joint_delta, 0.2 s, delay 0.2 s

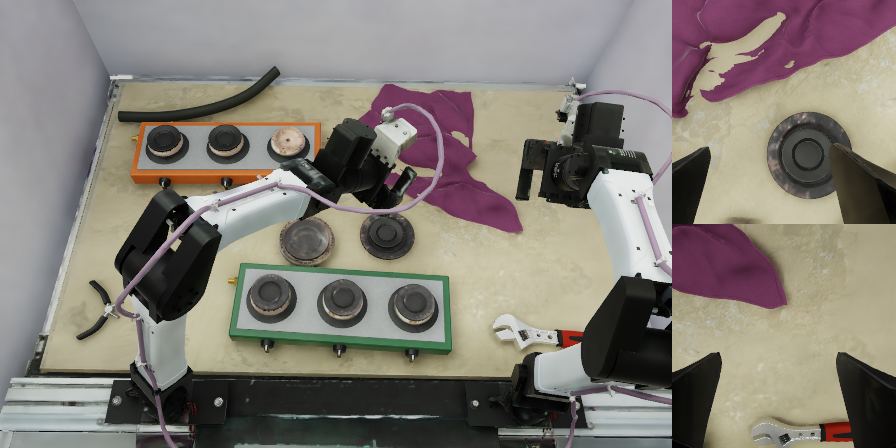R joints -8 82 68 -43 0 0, 337 -355 163, 54 -8 -84, -15 -99 0, 87. L joints -43 108 79 -5 4 3, 378 -64 140, 54 -62 -57, -75 -66 0, 87. Camera -175 32 962, 49 -1 -87, 1 -100 1

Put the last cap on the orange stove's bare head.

R500500500500500500501 L450565474603475483501
